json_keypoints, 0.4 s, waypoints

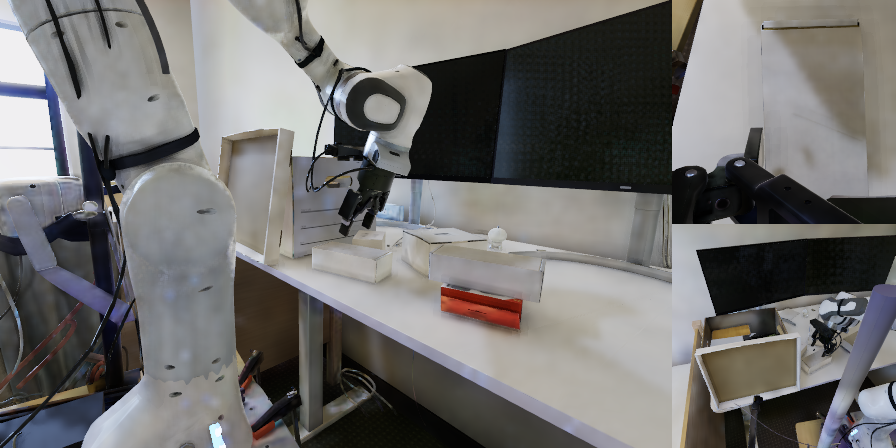R 379 154 96, -13 36 -92, 94 34 0, 88. Camera -60 -428 253, 54 82 -19, 83 -55 0
{"arm": {"points": [394.8, 110.5, 207.0, 328.4, 135.8, 96.3, 429.6, 172.3, 96.2]}}

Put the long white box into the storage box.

{"arm": {"points": [388.5, 105.1, 202.2, 322.3, 128.3, 91.0, 422.7, 166.5, 91.1]}}
